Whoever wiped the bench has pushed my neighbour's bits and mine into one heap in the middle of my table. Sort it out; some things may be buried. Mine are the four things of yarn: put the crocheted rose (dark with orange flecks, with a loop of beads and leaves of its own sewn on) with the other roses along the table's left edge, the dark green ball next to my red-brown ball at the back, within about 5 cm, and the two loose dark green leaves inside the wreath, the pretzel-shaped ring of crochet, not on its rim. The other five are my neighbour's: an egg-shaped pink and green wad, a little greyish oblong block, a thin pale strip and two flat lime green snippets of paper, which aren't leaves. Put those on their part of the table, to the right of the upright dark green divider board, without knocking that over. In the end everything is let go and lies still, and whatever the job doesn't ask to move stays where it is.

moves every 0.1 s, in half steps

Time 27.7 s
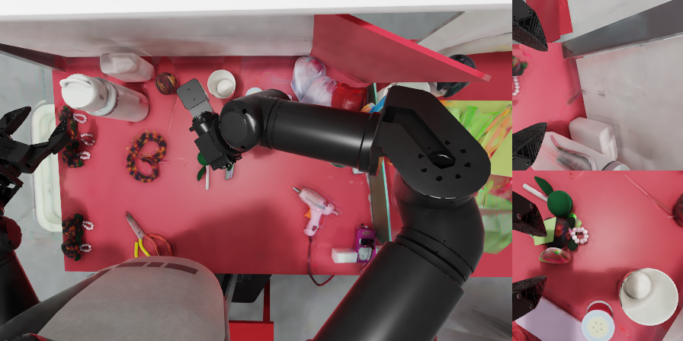C596 R475693249499600500587501550047e545586236 L365679271521558578597500474092e379631141

R500538502500504498483
R498528498500502498491
R493528497500500500495
R495522497
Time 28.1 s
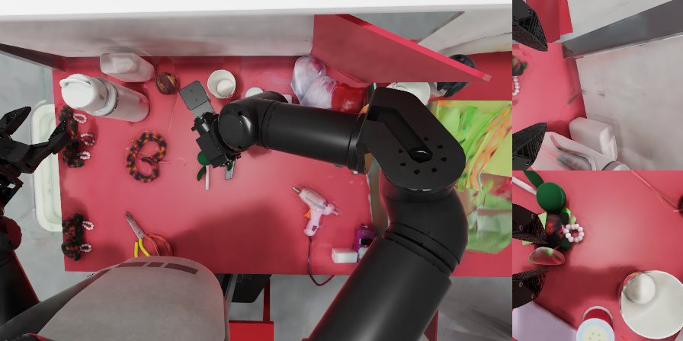C596 R474699249500600500587500549034e543589237 L365679271521558578597500474092e379631141

R499518496
R500518500
R506514501
R511508504
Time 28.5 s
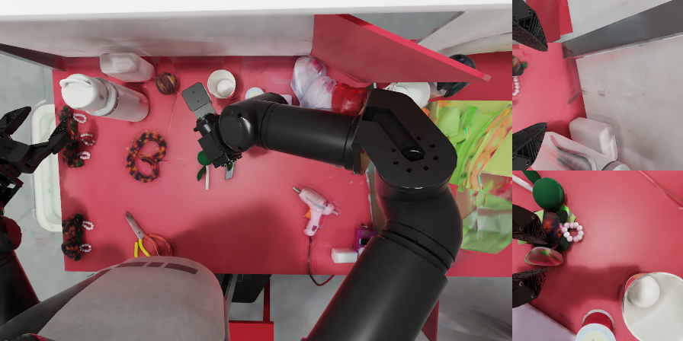C596 R474702249500600500587501549033e542591236 L365679271521558578597500474092e379631141

R513504506e509506492
R511502504e507506493
R505504503
R507506505
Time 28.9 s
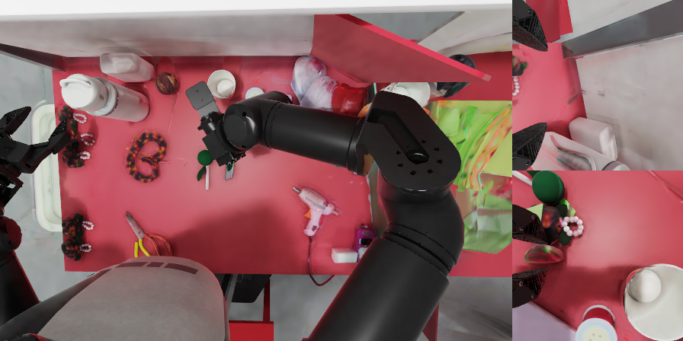C596 R476703249500600500587500549033e543591235 L365679271521558578597500474092e379631141

R509506502
R509506502
R506506501
R504504499
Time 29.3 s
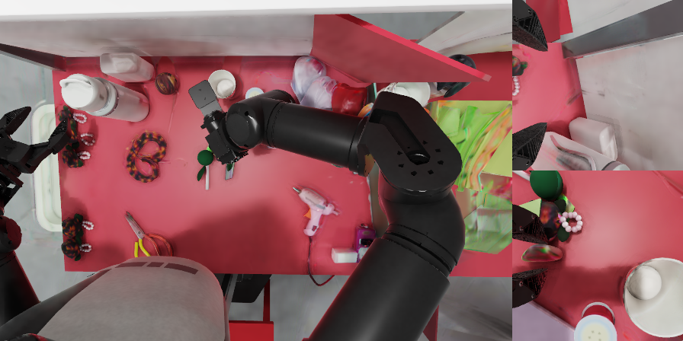C596 R477704250500600500587500549033e543591235 L365679271521558578597500474092e379631141

hold
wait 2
R506506499
R508512500
R508516500
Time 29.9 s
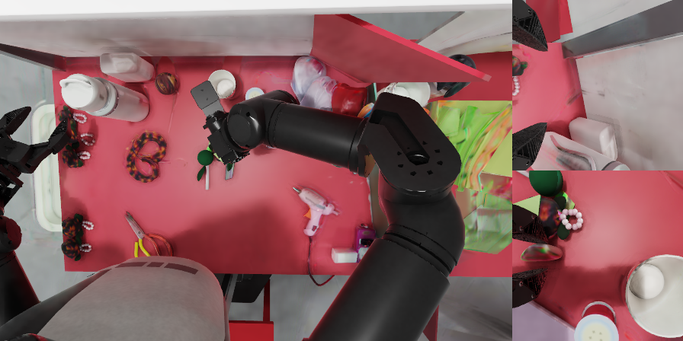C596 R478705250500600500587500549033e543592235 L365679271521558578597500474092e379631141

R506518499
R502512498500500500467
R500504498500500500467
R498500500500502500476
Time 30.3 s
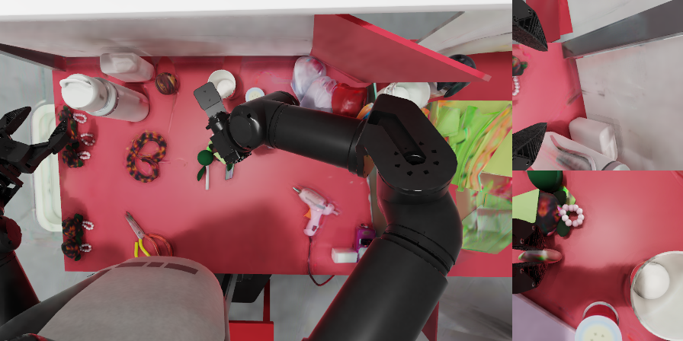C596 R479707250500600500587500549010e543593235 L365679271521558578597500474092e379631141

R498500502500502500490
R498500500500500500490
R498500500500500500490
R498486500
R500472500
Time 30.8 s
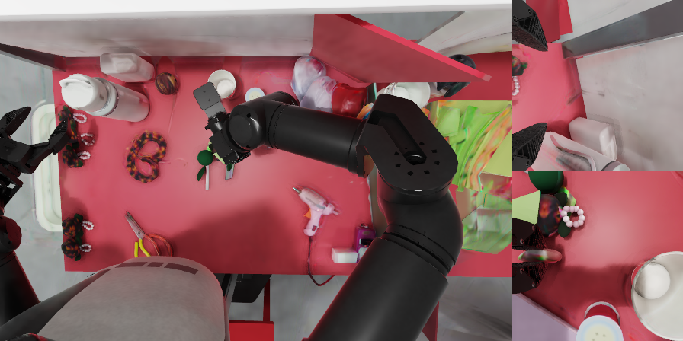C596 R479707249500600499587500549010e543592235 L365679271521558578597500474092e379631141

R516438497
R531414490
R551414480
R564424470e579466442
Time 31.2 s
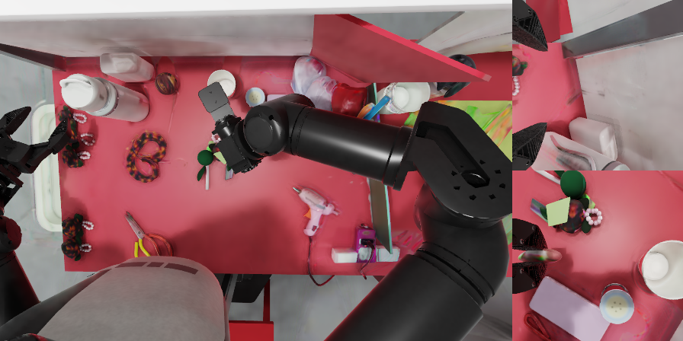C596 R487691246500600499587500549010e554584230 L365679271521558578597500474092e379631141

R572430462e578470430
R566432463
R539458478
R510484498
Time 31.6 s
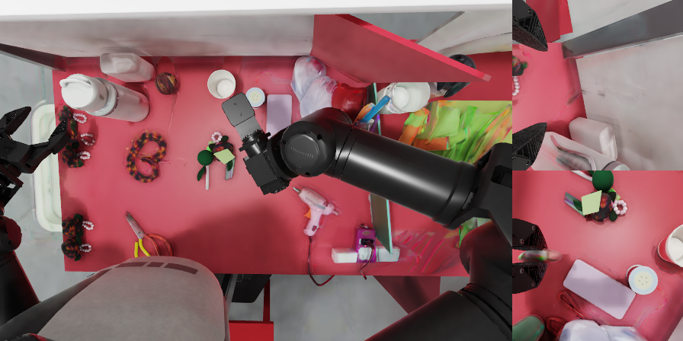C596 R498681240500600499587500549010e567579218 L365679271521558578597500474092e379631141

hold
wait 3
R534474484504504501490
R568448463506508501490
R575448457504510501490
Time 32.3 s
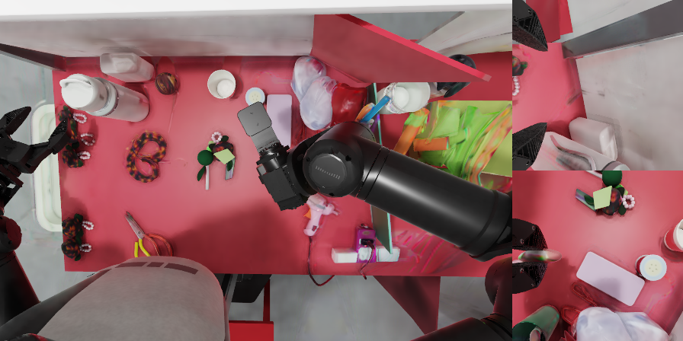C596 R506675235500600502589500546010e573575208 L365679271521558578597500474092e379631141

R559460467504508501490
R552468472504508501490
R553474470504506501490
R559480467504506501490
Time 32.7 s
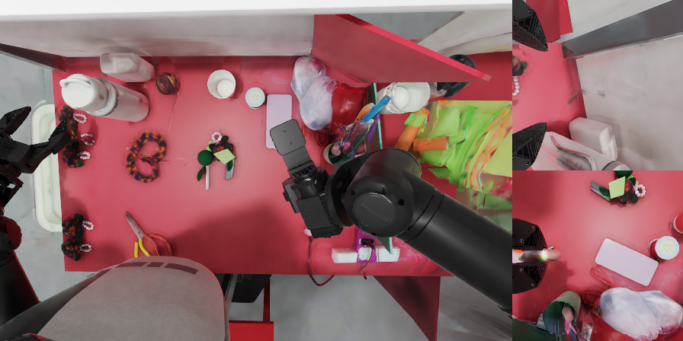C596 R517669229499600504591499541010e580569191 L365679271521558578597500474092e379631141

R557482467502508502490
R559486467504508501490
R561490468504508501490
R558492465502508502490
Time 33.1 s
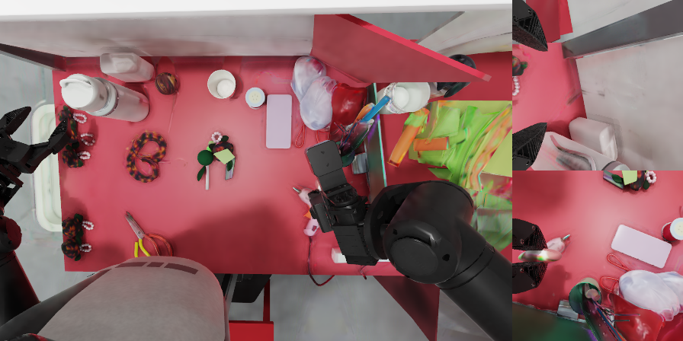C596 R528667222498600506593500537010e582565174 L365679271521558578597500474092e379631141

R559492469504508501490
R561492466504508501490e486460413
R559492467504508499490e481458422
R564494462502506498490
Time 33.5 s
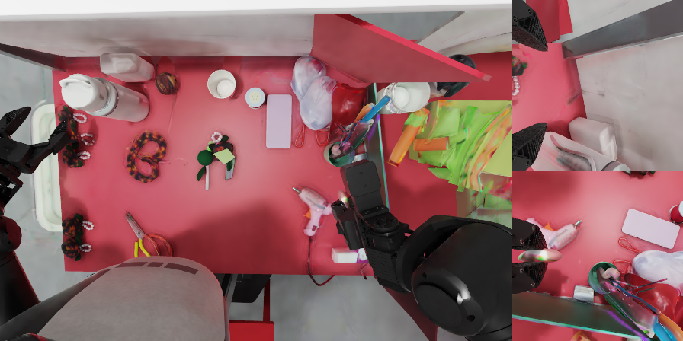C596 R541665215497599510595499532010e578559154 L365679271521558578597500474092e379631141

R562494460502506500490
R558494465504508501490
R558494463502508502490
R562494462502508502490e462468438
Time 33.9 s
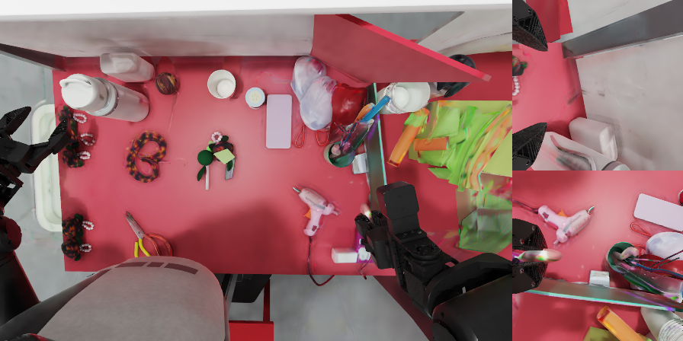C596 R554664209497599513596500528010e571555139 L365679271521558578597500474092e379631141

R560494464502508500490e462464448
R564496463502508500490
R568498471502508502490
R567500469502510500490
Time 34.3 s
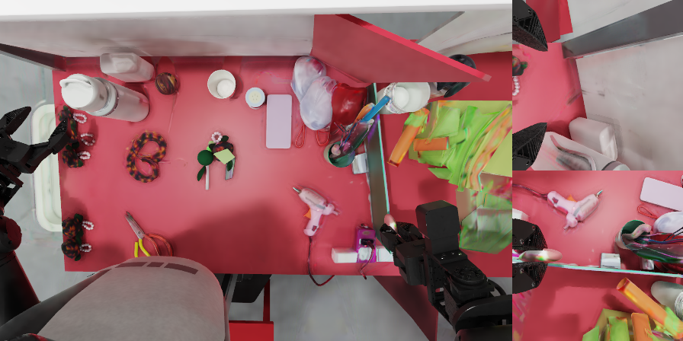C596 R565663204496599515597500524010e565549131 L365679271521558578597500474092e379631141

R569500475502510500490
R569502477500508502490e489476496
R569502479502508500490e494478501
R569512477502508500490
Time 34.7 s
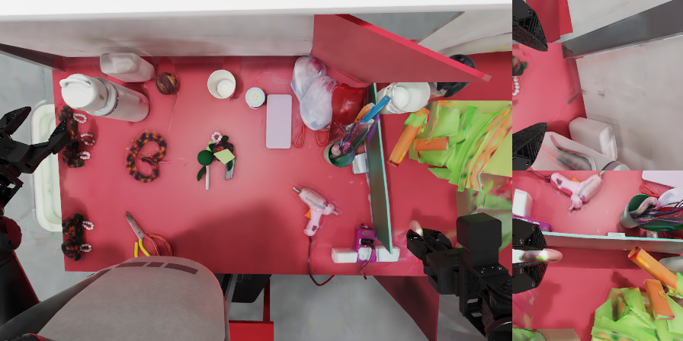C596 R580663200497598518598499518010e563546129 L365679271521558578597500474092e379631141

R570520481500508500490
R566524484500508500490
R560532493501504496490
R560542493501504494490
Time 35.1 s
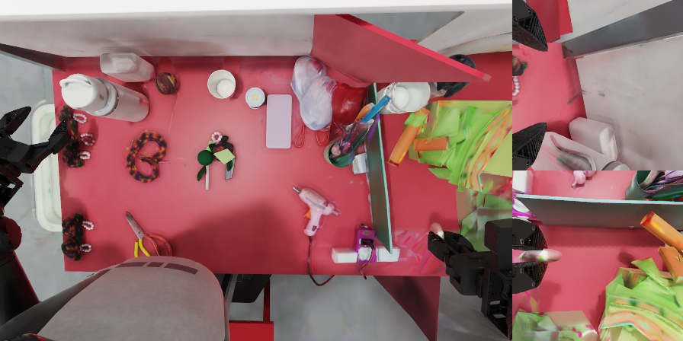C596 R593668198500598519599497514010e565548131 L365679271521558578597500474092e379631141

R552544494501504494490
R551546492500504492490
R550552495501502494490e524520528
R548550495501502494490e524520530
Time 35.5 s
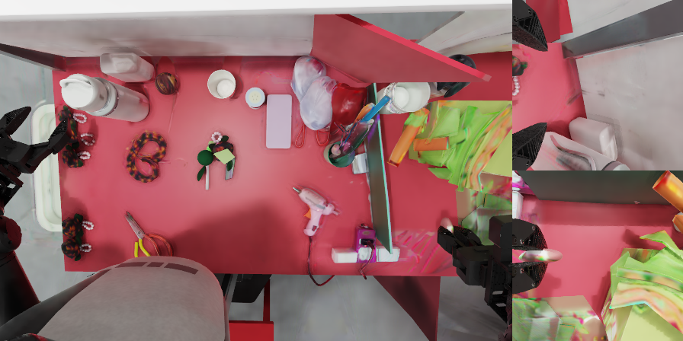C596 R604677199505598521599492513010e569553135 L365679271521558578597500474092e379631141

R549552489499504494490
R551554492499504494490
R550550495500502492490
R548552497500502492490
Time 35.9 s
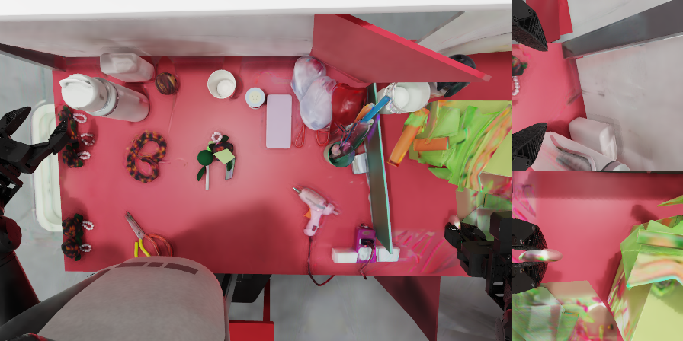C596 R614687198511597522599486511010e573559140 L365679271521558578597500474092e379631141

R546556495499504494490
R542554498501502494490
R529560503
R519568505e521534559
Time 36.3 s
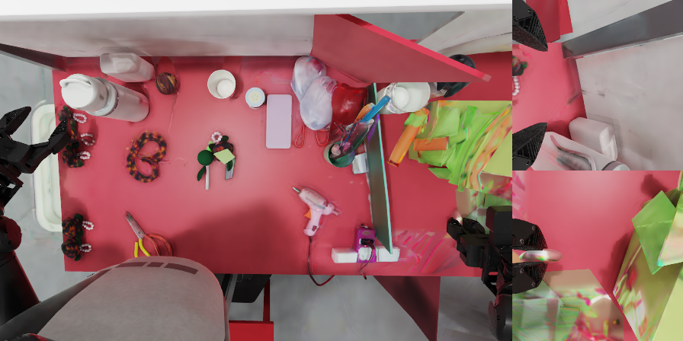C596 R622699200515596523598483509010e576566147 L365679271521558578597500474092e379631141

R512568510e523534567
R510544498
R504522491
R503508495498502500535
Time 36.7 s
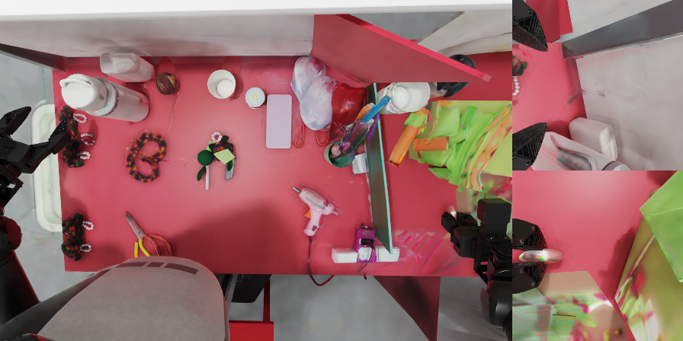C596 R623706201515596522598483509012e579570155 L365679271521558578597500474092e379631141

R500502498498500500535
R500500498500500500529
R500500498500500500512
hold
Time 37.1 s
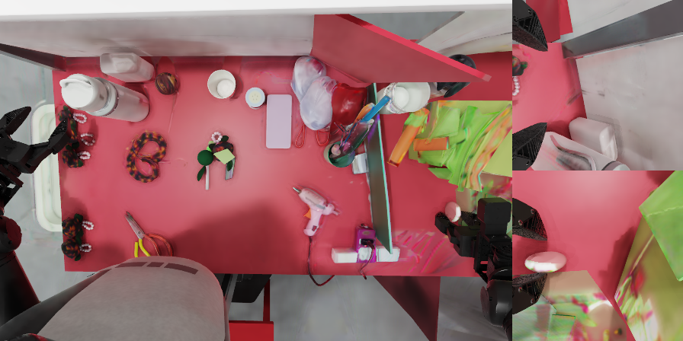C596 R623706201515596522598483509043e579570156 L365679271521558578597500474092e379631141

R499502496
hold
hold
R489460494
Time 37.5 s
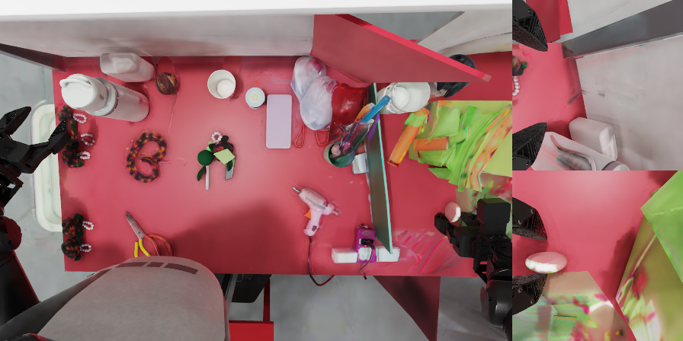C596 R623706200514597522598483509044e579570156 L365679271521558578597500474092e379631141

R479422486
R454406492501498506500
R429408501500496512500
R416408506500496512500
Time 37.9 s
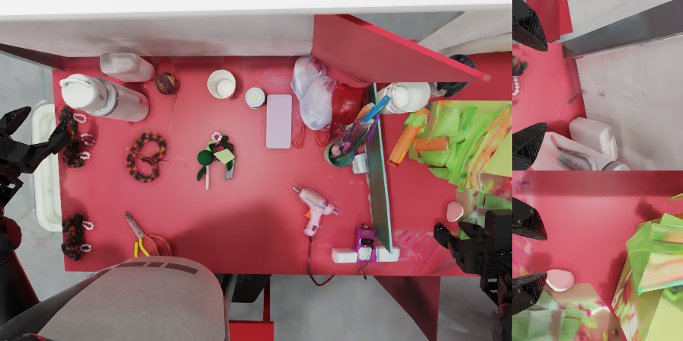C596 R611688198509597521599489510044e573557142 L365679271521558578597500474092e379631141

R417410503500496510500
R415412504500496512500e470428471
R415414502498496513500e467428478
R425436500496496509500
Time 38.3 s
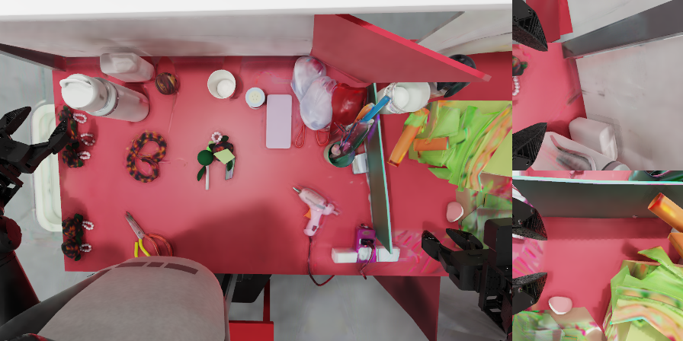C596 R594671198500598520599498512044e567545135 L365679271521558578597500474092e379631141

R432454507499494504500
R436466508499494504500
R434478506498492502500
R431488511498490498500
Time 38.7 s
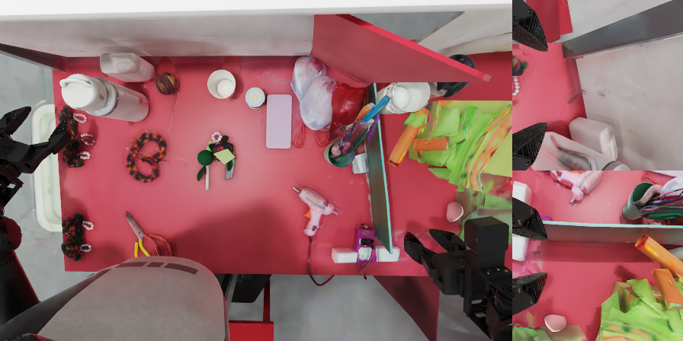C596 R581665199497598518599500516044e564540133 L365679271521558578597500474092e379631141

R427492512496488499500e500482512
R428496516498488500500e508486521
R428502516496488499500
R427506514496488499500
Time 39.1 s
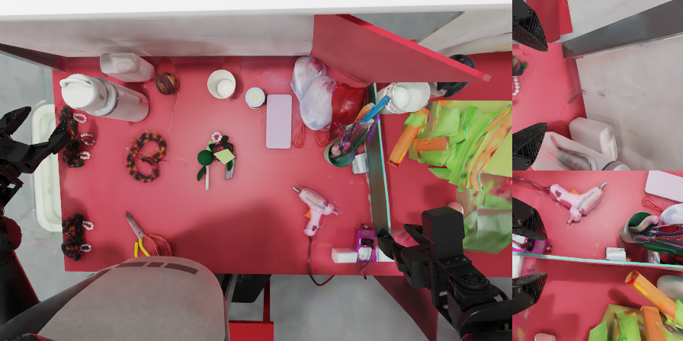C596 R567665202497599516597499523044e566539137 L365679271521558578597500474092e379631141

R425508522498488500500
R429512523498490500500
R430512527498488500500
R432514527498488498500
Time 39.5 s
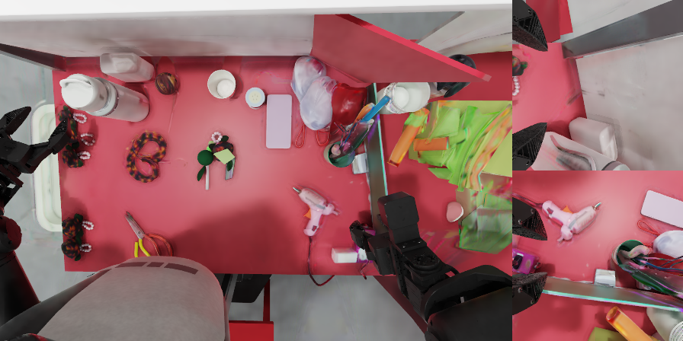C596 R554667205497599514596499529044e571543142 L365679271521558578597500474092e379631141

R430514527498488498500e537526566
R430516527498488500500e534528573
R431516525496488501500
R431516525496490501500
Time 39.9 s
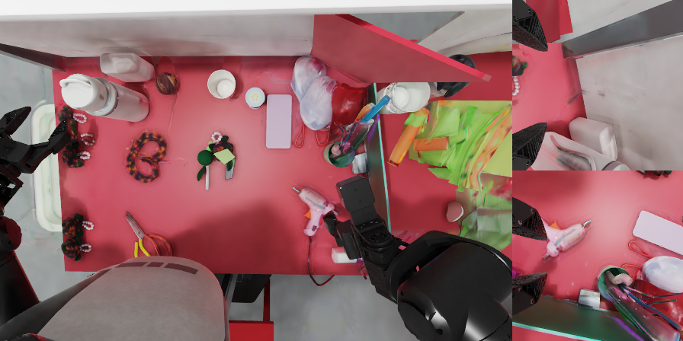C596 R541671211497599511593499536044e578550156 L365679271521558578597500474092e379631141

R434518527498490500500
R434518527498488498500
R431518525498488498500
R432516527498490500500
